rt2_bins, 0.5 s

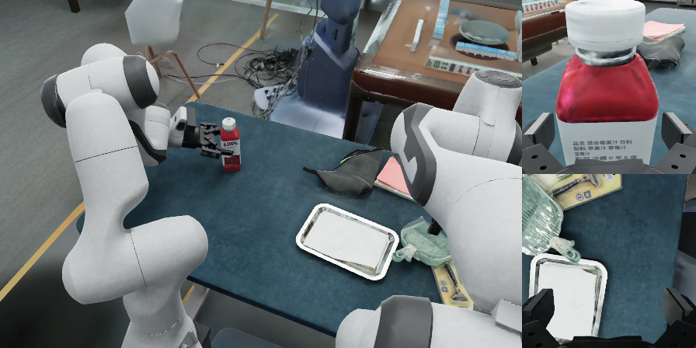R 332 -243 323, 1 1 -100, -100 -3 -1, 85. L 609 363 99, 47 -82 -32, -87 -50 -1, 84. Camera -332 -123 1012, 66 26 -71, 37 -93 0

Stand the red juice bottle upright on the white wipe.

0 128 128 128 128 128 128 0 128 128 128 128 127 128 210
